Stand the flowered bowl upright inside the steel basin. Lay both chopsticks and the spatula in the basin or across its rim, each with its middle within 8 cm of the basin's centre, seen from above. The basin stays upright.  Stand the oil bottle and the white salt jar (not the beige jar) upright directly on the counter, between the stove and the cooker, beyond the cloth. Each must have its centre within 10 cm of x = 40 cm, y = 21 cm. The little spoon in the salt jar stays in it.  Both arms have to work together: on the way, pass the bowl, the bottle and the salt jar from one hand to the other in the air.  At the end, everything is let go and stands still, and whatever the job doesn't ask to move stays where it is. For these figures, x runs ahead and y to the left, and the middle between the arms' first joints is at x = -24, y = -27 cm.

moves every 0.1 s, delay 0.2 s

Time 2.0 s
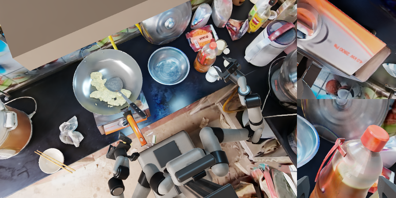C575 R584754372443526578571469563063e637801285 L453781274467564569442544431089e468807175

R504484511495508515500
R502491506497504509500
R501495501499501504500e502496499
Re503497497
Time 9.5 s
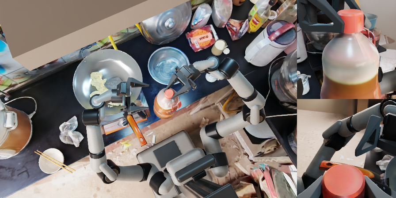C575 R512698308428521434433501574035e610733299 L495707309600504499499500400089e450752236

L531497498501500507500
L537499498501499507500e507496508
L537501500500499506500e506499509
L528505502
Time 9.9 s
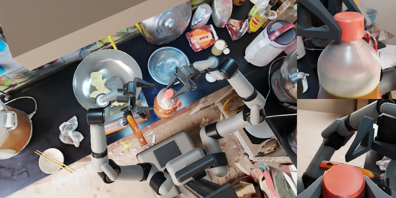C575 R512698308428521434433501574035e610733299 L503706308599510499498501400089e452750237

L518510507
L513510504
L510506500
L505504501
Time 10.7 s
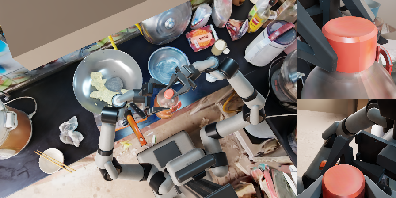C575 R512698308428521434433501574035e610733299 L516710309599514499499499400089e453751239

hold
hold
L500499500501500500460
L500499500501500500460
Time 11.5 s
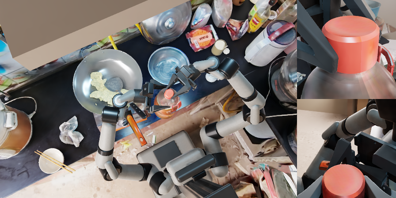C575 R512698308427521434433501574035e610733299 L516710309599514499499500400078e453751239

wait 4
R499500500500500500531
R499500500500500500531
R499500500500500500527
R498506502500500498508 L498494498
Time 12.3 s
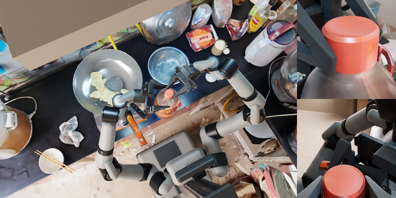C575 R512697308427520434433500574047e610733299 L517711310599515499499499400078e453751239

R498506503 L499491495
R498505503 L499491495
R499504502 L500493495
R499503502 L500495496
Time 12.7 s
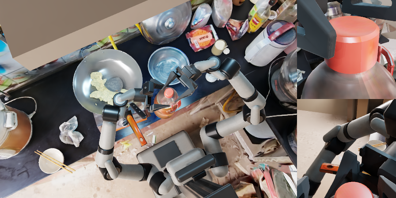C575 R513696307427520434433499574064e610733298 L516712311599515499499498400078e453751239

R499502502 L500497498
R505502505
R510502510e499510508
R520502519499501500500e503515511 L498494504500496500490
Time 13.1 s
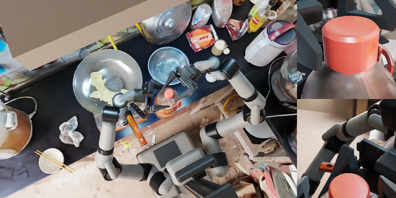C575 R513697307427521434433498574064e610734299 L516711310599514499499499400078e453751239

R527503526498502500500 L495488509500492500490
R535514528499507500526 L490476519501484500490
R541521528499512500526 L486470526500479500490
R547533526499517500515 L483467529500476501490
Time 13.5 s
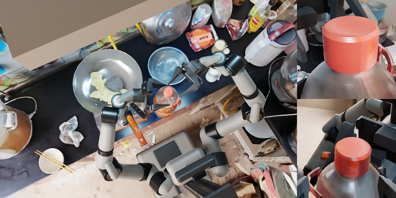C575 R520699314426523436434499575069e612739301 L515707312599514507507500400078e454749239

R548540525500520500500 L484467527500477501490
R550542524500520501500 L478472522500476501490e512486507
R551543526499521501500 L470476518500476501490e510490505
R550545525499522500500 L459483512500476501490
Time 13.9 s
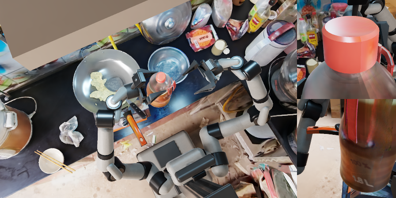C575 R538713325414524455454500589088e626755300 L507693321591514538539499408078e457742239

R550544525500522500500 L451487511500474501490
R549545525500522500500 L446488505500474501490
R549546526499522500500 L444485501501474501490
R547548524499520500500 L441489494501475501490
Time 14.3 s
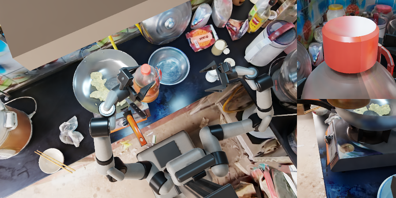C575 R557731335405525484483500599088e636777294 L491686325574514565566498425078e459739238

R546550523499519500500 L440494489501476501490
R543554520499516500500 L435501482501477501490
R541555519499515500500 L431506478500478502490
R540556519499514499500 L431508476500479502490
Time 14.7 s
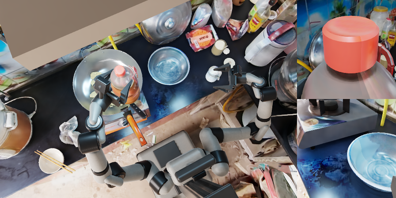C575 R575750346404527511512500599088e639796285 L468683321550514586587498450078e458738232

R540555518499514499500 L432506475500479502490
R539556517500514500500 L435506475500479502490
R539557518500514500500 L437505476500479502490
R537556518498514500500 L438505476500480502490
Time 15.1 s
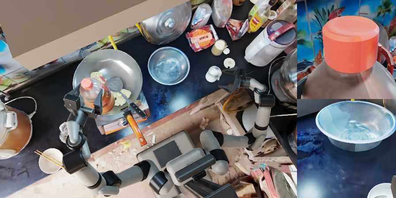C575 R591772354409528530531499595088e639809272 L440686311523514596597498477078e453742224

R535550516499513499500 L437505476500480502490
R525535511500509500500e490519490 L439509480500480503490
R517524507500506500500e490517497 L442512485500481503490
R506506503 L449524499499484503490
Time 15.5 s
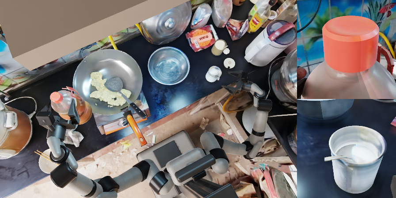C575 R605792361416530546548499588088e637817261 L414690300496514599600497504078e451746219

L451538511498486502490
R497498500 L455549522498487502490
R498499499 L461551526498489503490
R498499499e495506505 L464550528499490503490
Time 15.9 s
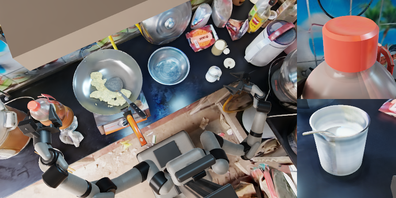C575 R609797362418529550552500586088e635821261 L391702297473514595596496528078e447753217

Re495506506 L464549528499490503490
L465548528499491503490
L466547530499491503490
L468549530499492503490
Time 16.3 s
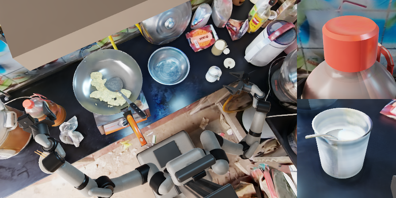C575 R608796362418529549551498586088e634822262 L373724304458515590590497543078e444765218

L470551530498492503490
L473552528499494503490e497509512
L475550528499495503490e497507512
L485537522499497503490
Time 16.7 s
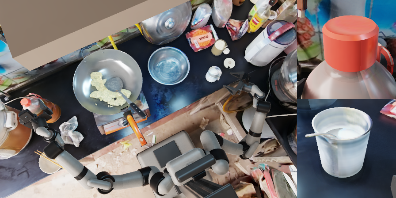C575 R609796362418529549551499586088e634822261 L356747312447516583584497554078e443772223

L491519519501498505490
L500506517502501505490
L505506514501502504490
L507506511500502502490e498493495
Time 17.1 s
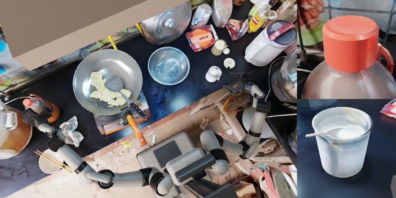C575 R608796362418529549551499586088e634822262 L348765316442516579580498559078e442776226

L507508511e498490493
L508504510498502502514
L507508508497502501513
L506508508497502501511
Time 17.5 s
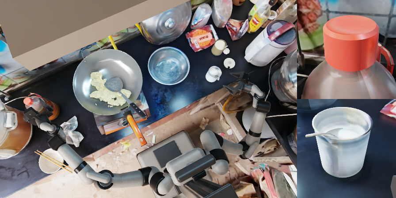C575 R608796362418529549551499586088e634823262 L348765318442513580581499559078e441775225

L505511507496501500500
L507514502496501500500e498491490
L509511498496501500500e498490484
L514504489497501499500
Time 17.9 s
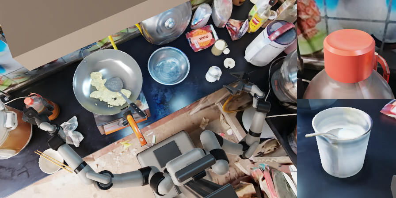C575 R608796362418529549551499586088e634823262 L349763318442511581581499558088e441774223

L517503481497500500500
L518504479
L514509478497500500500
L509513485496500499500
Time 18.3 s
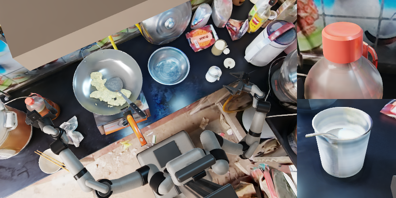C575 R608796362418529549551499586088e634823262 L355761313443511581582499558088e441774214

L505512492497499499500
L504510500497500500500
L504509504496501501500e499496497
L502511504496501500500e499495498
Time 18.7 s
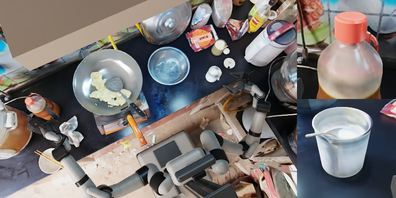C575 R608796362418529549551499586088e634823262 L357762307442512581581498558088e442777208

L502508504
L502509503
L503510504
L503509504
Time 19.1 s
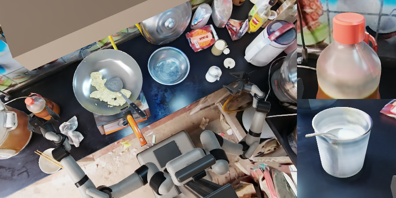C575 R608796362418529549551499586088e634823262 L357761307442512581581498558088e442776207

L501507502
L500504501
L500503500
L500502500
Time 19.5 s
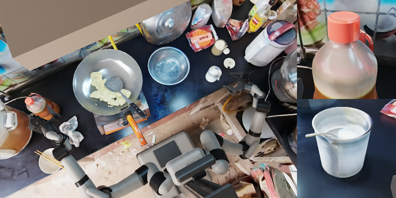C575 R608796362418529549551499586088e634823262 L358762308443513581582499557088e442776207

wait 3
R497504502
R495507503499500499500
R490516506498500498500
R486522509499501496500
R480524512498500496500
R479520513499500497500
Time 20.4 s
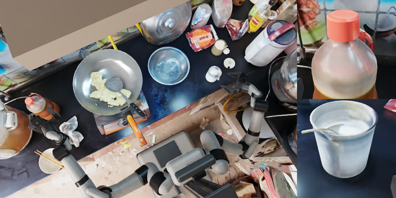C575 R605801364418532548550500586088e634823262 L358762308443513581582500557088e442776207

R478512514e497504510
R476503514501500498500e497502514
R481495513
R486498512
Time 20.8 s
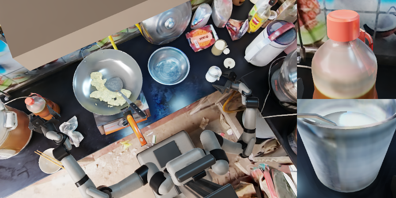C575 R596809368419536546550501587088e633824264 L358762308443513581582500557088e442776207

R490498508
R493497505
R497497503501501500490
R498499502501500500490
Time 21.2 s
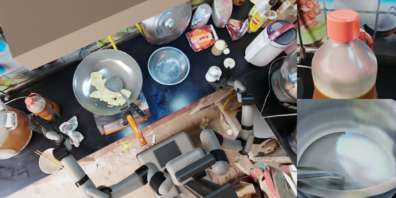C575 R590809372419536547550500586088e632824268 L358762308443513581582500557088e442776207

R499499501500500500494
hold
R500498501
R500498501
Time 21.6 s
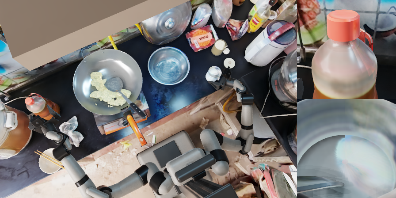C575 R590809372419536547550500586078e632824268 L358762308443513581582500557088e442776207

R500498501501500500460
R500499500501500500460
R500499500500500500460
R501499500500500500460
R500499500500500500460
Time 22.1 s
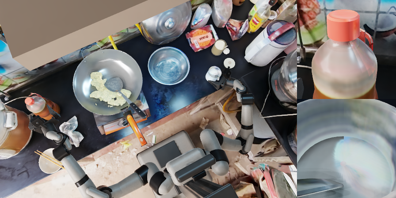C575 R590809372419536547550500586072e632824268 L358762308443513581582500557088e442776207

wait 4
R500498500 L505495499500502500500
R500495500 L510490497499504500500
R498487499500499500490 L522477494498509500500
R495479498501498500490 L532462492499514500500
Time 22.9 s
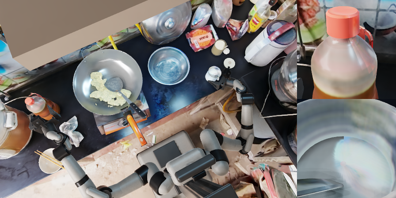C575 R589809372419536547550500587072e633824269 L359764307444515581582500557088e442776206

R488465494502494500490 L542447490500517500500
R481459490501490500490 L545447488498519499500
R473452487502486500490 L546447487498519499500
R468449485502484500490 L546446486498519499500
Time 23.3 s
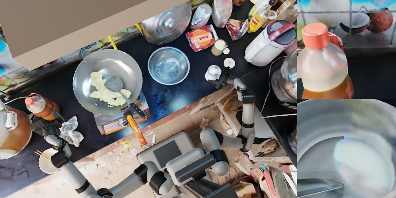C575 R586801371417536542546501589072e634820273 L372752304460521589591500541088e443774203

R466447484502484500490 L546448487499519500500
R465446483502483500490 L548452490499520500500
R462449482501483499490 L554459497500522500500
R461453481500484499490 L559463502500523501500
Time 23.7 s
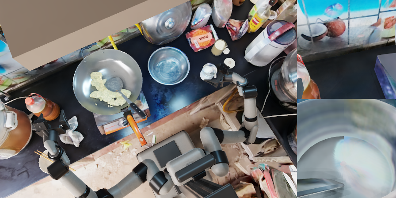C575 R573782364410535524525500597072e635810283 L390734299486526596599499515088e444768203

R458455479501485500490 L563468505500524501500
R456457478502486500490 L564471507501524501500
R455460478502487500490 L565473507501524500500
R453461477502487500490 L566473508501525501500
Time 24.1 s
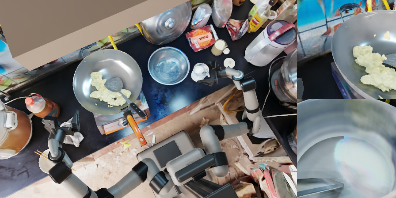C575 R556764356407535502502501600072e635795294 L412722301516526595599499484088e445761205

R452461476503488500490e498439510 L566475510501525501500
R452461476503488500490e496429502 L565478511501524501500
R453462478502488499490 L564486514500524501500
R453467480501489498490 L563491518500523501500
